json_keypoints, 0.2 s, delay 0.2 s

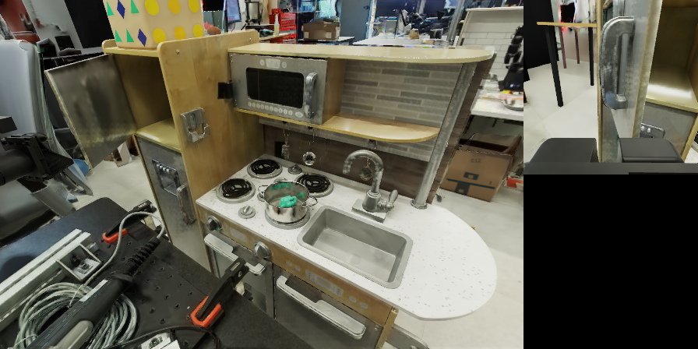R 301 401 282, 90 43 -10, 43 -90 3, 0. Camera 194 -328 580, 63 55 -54, 64 -77 -4
{"arm": {"points": [192.8, 349.7, 293.8, 296.2, 410.0, 281.5, 304.9, 392.0, 282.0]}}

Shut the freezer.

{"arm": {"points": [210.5, 363.4, 298.2, 315.9, 420.7, 287.8, 324.0, 402.4, 287.9]}}
